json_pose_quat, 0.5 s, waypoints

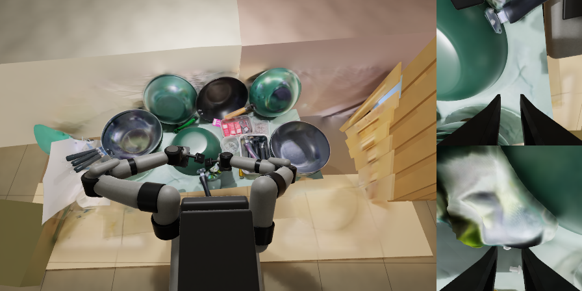R 367 -65 13, 1 -2 -100, 100 3 1, 26. L 324 148 189, 1 -1 -100, -99 17 -1, 21. Camera -157 -1 1313, 46 -2 -89, -2 -100 1
{"right": {"position": [0.367, -0.065, 0.013], "rotation": [0.011, 0.695, 0.719, -0.002], "gripper": 0.026}, "left": {"position": [0.324, 0.148, 0.189], "rotation": [0.001, -0.644, 0.765, -0.007], "gripper": 0.021}}

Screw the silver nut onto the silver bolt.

{"right": {"position": [0.365, -0.063, 0.010], "rotation": [0.007, 0.696, 0.718, -0.004], "gripper": 0.018}, "left": {"rotation": [0.000, -0.644, 0.765, -0.008]}}
